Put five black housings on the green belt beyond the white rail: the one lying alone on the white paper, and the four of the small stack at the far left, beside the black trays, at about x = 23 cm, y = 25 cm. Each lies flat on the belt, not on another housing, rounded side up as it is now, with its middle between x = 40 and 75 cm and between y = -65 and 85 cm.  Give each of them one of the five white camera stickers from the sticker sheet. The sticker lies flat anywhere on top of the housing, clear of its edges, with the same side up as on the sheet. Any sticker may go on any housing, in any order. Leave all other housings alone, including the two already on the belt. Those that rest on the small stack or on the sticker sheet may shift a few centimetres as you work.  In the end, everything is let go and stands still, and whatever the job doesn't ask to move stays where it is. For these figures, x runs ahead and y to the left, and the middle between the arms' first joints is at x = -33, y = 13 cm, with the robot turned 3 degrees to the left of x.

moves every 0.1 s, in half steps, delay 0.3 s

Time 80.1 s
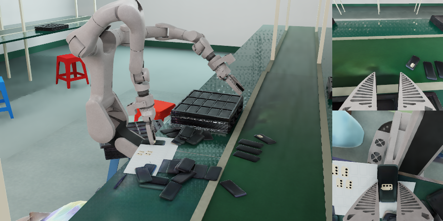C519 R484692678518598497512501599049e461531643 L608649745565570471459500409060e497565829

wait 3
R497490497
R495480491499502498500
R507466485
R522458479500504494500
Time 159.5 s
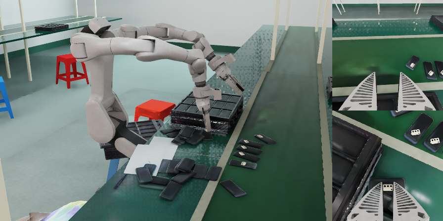C519 R556686700519598502510500400026e477580656 L608649745565570471459500409060e497565829

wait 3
R500510500
R500520500
R499522503
R500522500
R499516498
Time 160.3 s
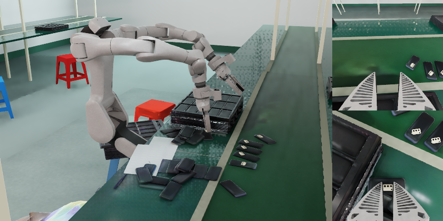C519 R556688700518598503510501401026e477582656 L608649745565570471459500409060e497565829

R499512498
R501506497497502499514
R499504498497502499509
hold
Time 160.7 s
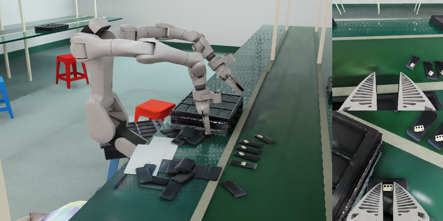C519 R556690701518598503510501401026e477583657 L608649745565570471459500409060e497565829

hold
hold
hold
R502496499
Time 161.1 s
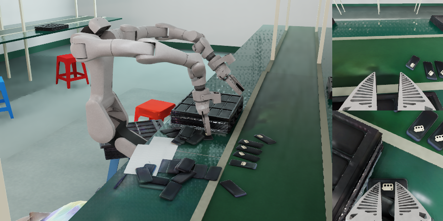C519 R556691701519598502510500400035e477584657 L608649745565570471459500409060e497565829

R504492500
R508492499500500500495
R509496501500500500495
R506500504502498499494
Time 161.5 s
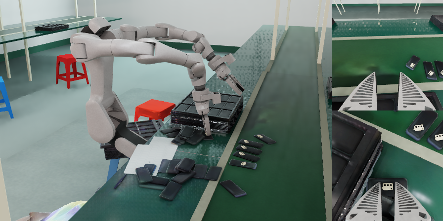C519 R556691701519598502509500400035e477584657 L608649745565570471459500409060e497565829

R501506504501498502494e499518509
R500508500500498500494e498520507
R496512501500500500494
R497512499500500500494
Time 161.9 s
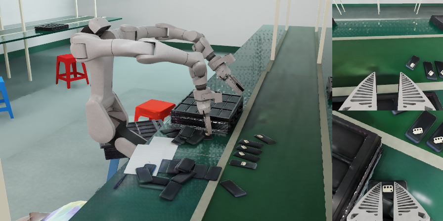C519 R558690701519598502509500400027e477584659 L608649745565570471459500409060e497565829

R502508499500500500494
R502504499500500500494
R500502500500500500494
R500494500500498500511
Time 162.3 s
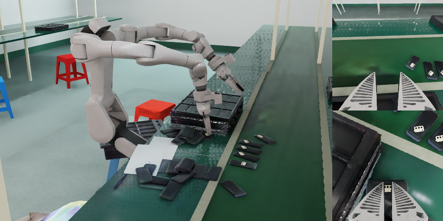C519 R557691701519598502509501400017e477586659 L608649745565570471459500409060e497565829

R501484502500498500513
R501482502500498500540
R501484502500500500540
R491490504500500500540
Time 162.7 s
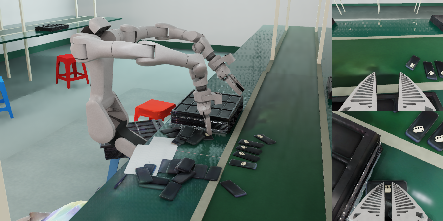C519 R558691700519598502509501400019e477586659 L608649745565570471459500409060e497565829

R482492504500500500540
R484492504500500500540
R490492502499500498536
R491494504501500497521
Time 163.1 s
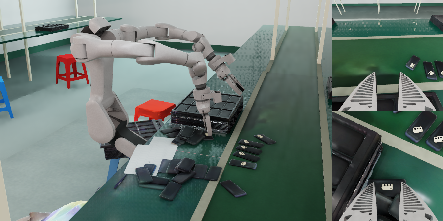C519 R556689700518598502509500400076e477585658 L608649745565570471459500409060e497565829

R491494504502500499508
R493494503
R493494505
R495494504
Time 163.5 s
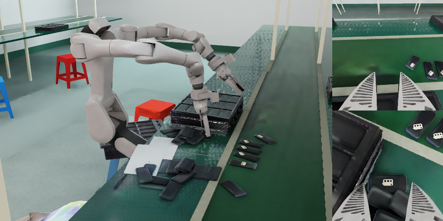C519 R553689701519598502510500400118e477583653 L608649745565570471459500409060e497565829

R499494503
R501494504
R504494505e501486502
R504494505e501486502
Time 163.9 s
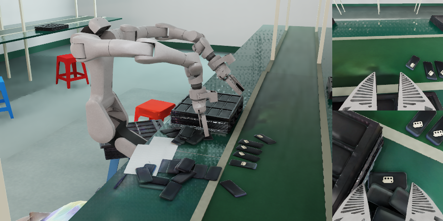C519 R551689700518598502510500400118e476582651 L608649745565570471459500409060e497565829

R506494504
hold
hold
hold
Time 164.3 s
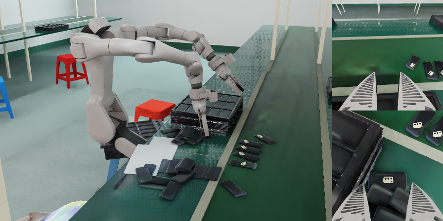C519 R552688701518598502510500400118e476581652 L608649745565570471459500409060e497565829

hold
hold
hold
hold
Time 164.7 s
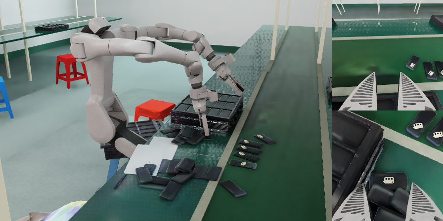C519 R552688701519598502510500400118e476581652 L608649745565570471459500409060e497565829

R499510498
R499518498
R499518498
R499518498
R499518498
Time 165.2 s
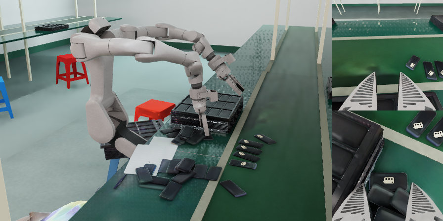C519 R552689701519598502509501400118e476581652 L608649745565570471459500409060e497565829

R499518496
R499516496
R499514496
R499514498
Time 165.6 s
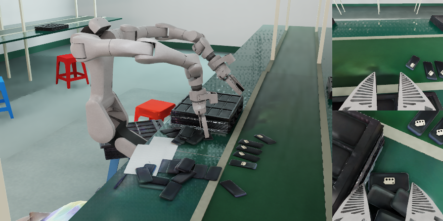C519 R552691702519598503509501400118e476582652 L608649745565570471459500409060e497565829

R500514496
R499512496
R499510496
R499506496
